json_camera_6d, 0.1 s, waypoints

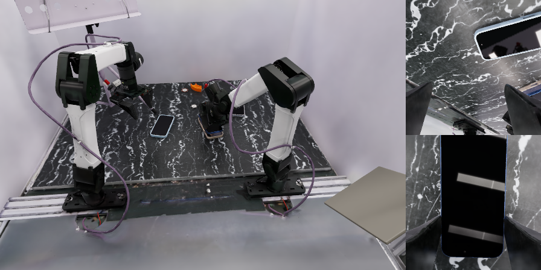R 42 -48 1076, -21 10 97, 95 -19 23, 72. L -246 -98 989, 0 75 66, 49 -58 66, 84. Camera 719, 0 -75 -66
{"right": {"position": [0.042, -0.048, 1.076], "rotation": [-0.212, -0.976, 0.053, 0.954, -0.195, 0.229], "gripper": 0.072}, "left": {"position": [-0.246, -0.098, 0.989], "rotation": [-0.874, -0.320, 0.366, 0.486, -0.576, 0.657], "gripper": 0.084}}

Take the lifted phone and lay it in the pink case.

{"right": {"position": [0.042, -0.040, 1.079], "rotation": [-0.240, -0.969, 0.054, 0.942, -0.219, 0.255], "gripper": 0.055}, "left": {"position": [-0.246, -0.098, 0.990], "rotation": [-0.870, -0.327, 0.368, 0.492, -0.569, 0.659], "gripper": 0.085}}
